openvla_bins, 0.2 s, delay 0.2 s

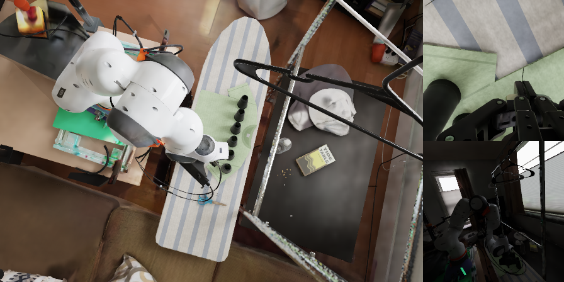R -23 68 1249, 1 16 99, -71 -69 12, 1. Camera 1425, 0 -16 -99

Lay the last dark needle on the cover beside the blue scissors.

124 147 125 128 131 150 0
